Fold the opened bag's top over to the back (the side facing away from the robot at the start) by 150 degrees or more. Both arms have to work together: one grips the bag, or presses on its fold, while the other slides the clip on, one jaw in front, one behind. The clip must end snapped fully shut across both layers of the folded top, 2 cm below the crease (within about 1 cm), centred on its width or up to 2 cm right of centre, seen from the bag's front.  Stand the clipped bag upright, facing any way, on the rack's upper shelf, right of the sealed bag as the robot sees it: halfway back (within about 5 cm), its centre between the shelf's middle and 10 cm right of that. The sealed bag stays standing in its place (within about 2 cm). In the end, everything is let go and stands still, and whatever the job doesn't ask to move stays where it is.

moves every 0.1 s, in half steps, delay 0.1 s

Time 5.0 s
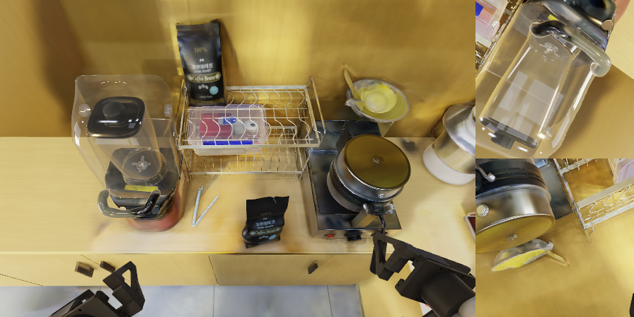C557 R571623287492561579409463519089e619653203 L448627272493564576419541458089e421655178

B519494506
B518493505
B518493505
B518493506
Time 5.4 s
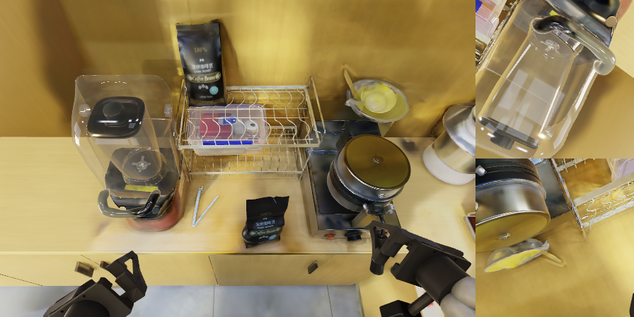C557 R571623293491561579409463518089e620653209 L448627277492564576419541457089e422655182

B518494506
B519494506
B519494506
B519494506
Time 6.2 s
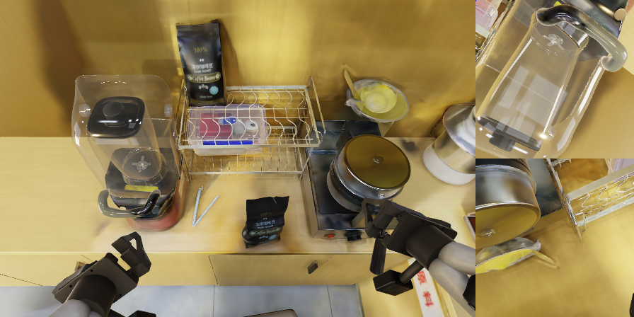C557 R570623304489561579408463515089e621653221 L448627285490564576421541455089e424655189

B518493506
B518494506
B519494506
B519494506
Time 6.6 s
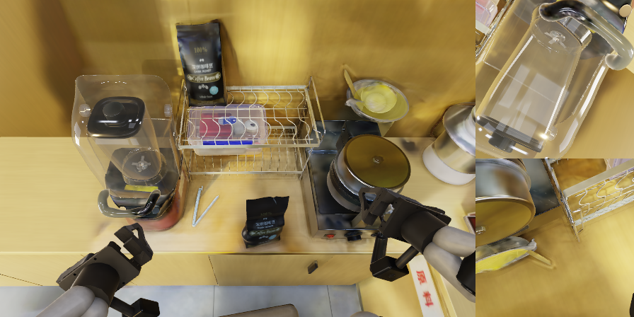C557 R570623309488561578408463514089e622653228 L448627289489564576421541454089e425655193

B519494506
B519493506
B518493506
B514495504
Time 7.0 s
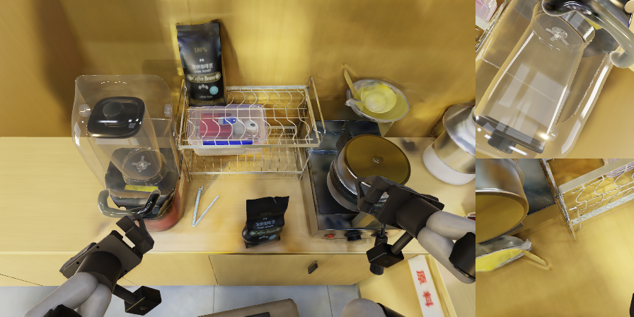C557 R569623316487561578408463513089e622653234 L448627293488564576422541453089e426655197

B509496502
B505498501
hold
hold
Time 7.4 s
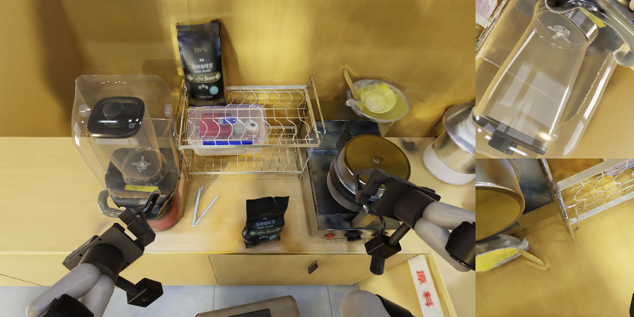C557 R569623318486561578408463512089e623653237 L448627295488564576422541453089e426655199

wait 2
Re500500500
R501498504e500500502
R504498509499500504500e501502506
R506496513499502508500e500504510
R509492516499502508500e501504514
R511488518500502510500e501504516
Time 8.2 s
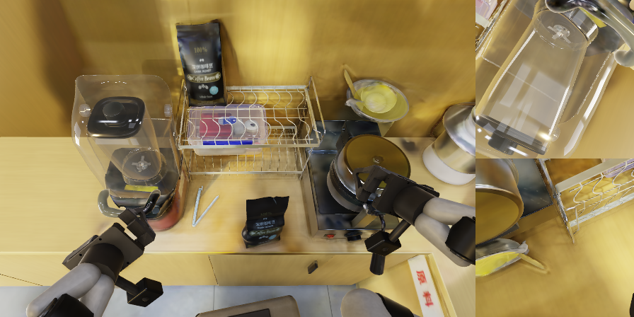C557 R570623320484562577409460513089e623654239 L448627295488564576422541453089e426655199

R514488525500502512500e501504518
R515486527499504514500e500504522
R513486531497502516500e501504527
R510484532497500516500e500504531
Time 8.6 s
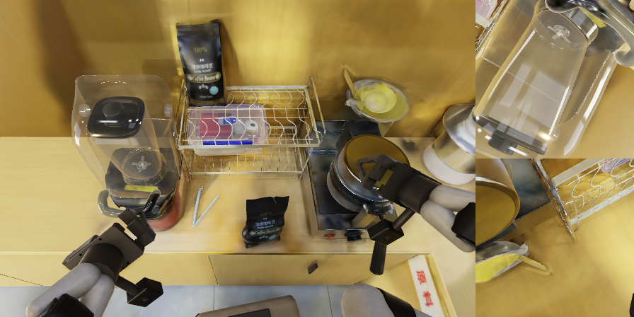C557 R572622326478562575413452515089e623654244 L448627295488564576422541453089e426655199

R510482534497500518500e500504533
R508480536499500518500e500504535
R505480538496500520500e497502536
R499480538496500520500e497500540
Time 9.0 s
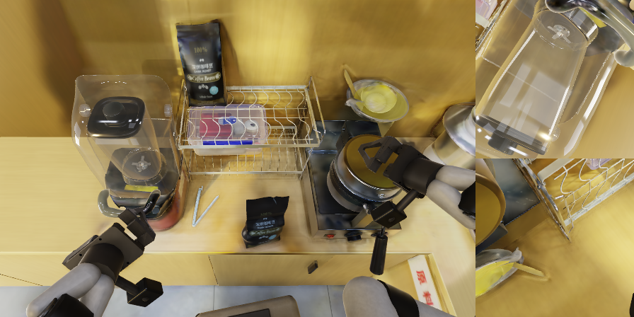C557 R572620333470562572420443516089e623654251 L448627295488564576422541453089e426655199

R495480540496498520500e496498542
R488480541494494519500e496496546
R482478541494494519500e495494550
R474476540494492519500e493490550
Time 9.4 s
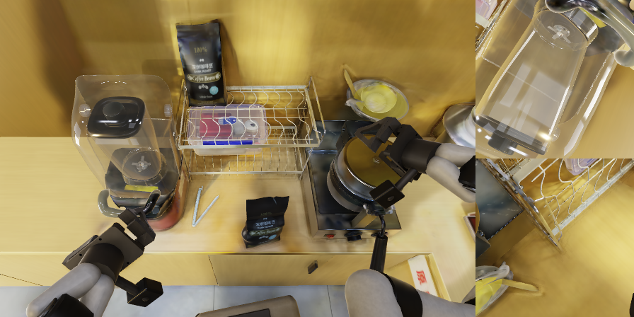C557 R569619341459563566427434517089e622654260 L448627295488564576422541453089e426655199

R467476537493490517500e491488551
R461478537493490517500e490484553
R451476534492490513500e488480553
R444476530492486511500e486476554
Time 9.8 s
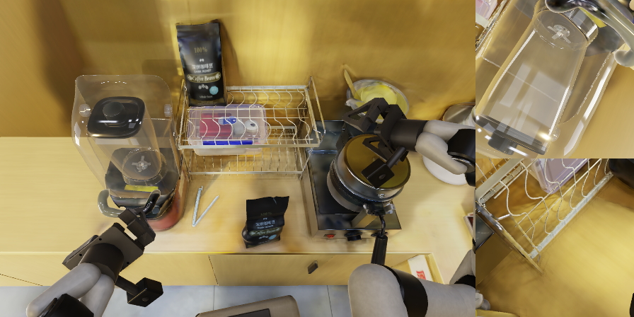C557 R561617347449563559432429517089e620651268 L448627295488564576422541453089e426655199

R436476525492484509500e484474554
R432478518491486506500e482472552
R423480512491484504500e481466549
R418482505492484501500e479462547
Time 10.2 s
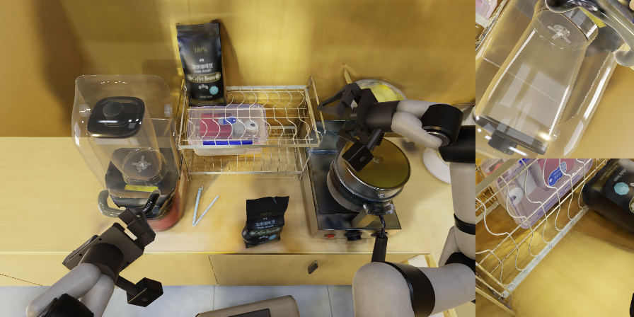C557 R547616351440566546432428515089e617646279 L448627295488564576422541453089e426655199

R414486500490484498500e477460547
R410488491491482496500e474456544
R409492485491482492500e474454540
R411498477494484491500e473452536
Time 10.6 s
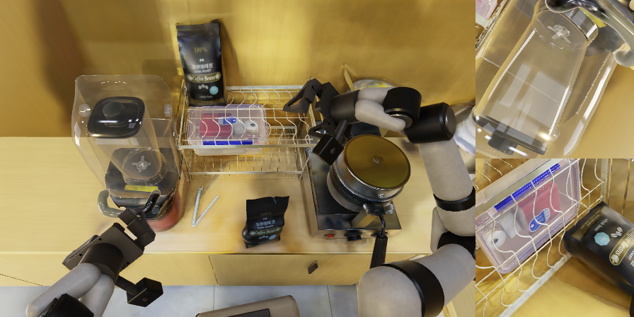C557 R529617349438572532428432513089e612637287 L448627295488564576422541453089e426655199

R414504472494484487500e472450531
R417510466495484485500e471448527
R421514463495484483500e469446525
R428520460497486481500e470446519
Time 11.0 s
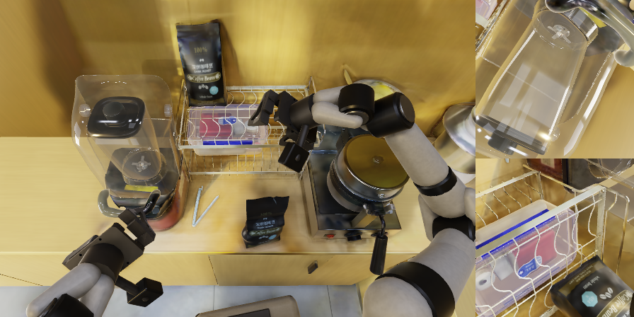C557 R510622341445582519418443507089e606627293 L448627295488564576422541453089e426655199

R434526459498488479500e471446515
R443530459498490477500e471448513
R453534459500490478500e472448509
R463538461502492476500e473450503
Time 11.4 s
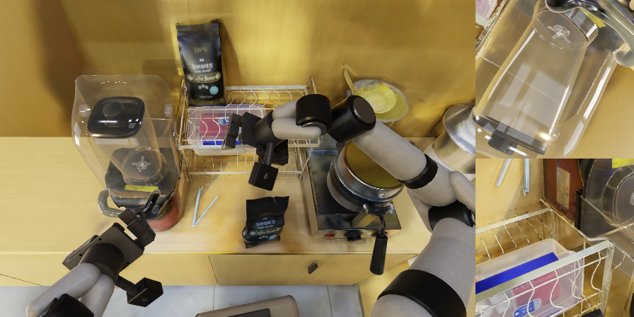C557 R501630333457589513410456502089e601618295 L448627295488564576422541453089e426655199

R470542464502494476500e473452501
R478542467502494476500e474454499
R485542469502494476500e476456498
R493540474504496476500e476460496
